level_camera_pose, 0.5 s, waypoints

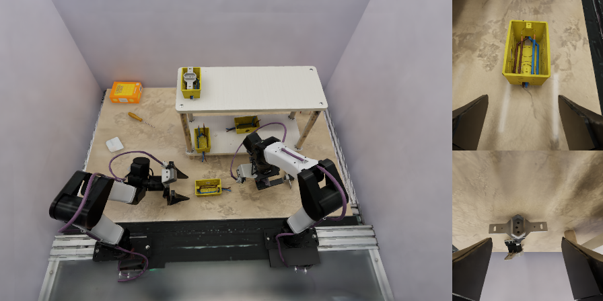R 224 914 429, 24 96 10, -21 -4 98, 85. L -133 933 370, 96 27 13, 14 -4 -99, 86. Camera 983, 2 87 50, 100 -3 0
R556729357524596510479496598085 L467733343596527513514496401086

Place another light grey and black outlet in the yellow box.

R559734355531595505479502598086 L469734342597523509509499400086
